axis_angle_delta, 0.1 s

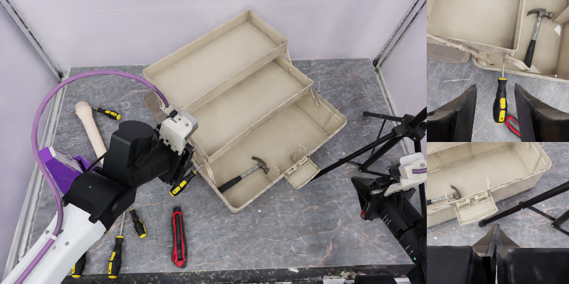R 229 -264 246, 92 22 -31, 24 -97 0, 0. L 306 105 223, 60 -55 -58, -68 -73 0, 40. Camera 28 37 842, 45 0 -89, -3 -100 -1

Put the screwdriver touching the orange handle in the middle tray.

right position: 0.0 0.0 0.0; rotation: -0.98 -0.18 0.09 0.1
left position: -1.2 0.9 -2.2; rotation: 0.28 0.69 -0.66 2.1; gripper: 4.0
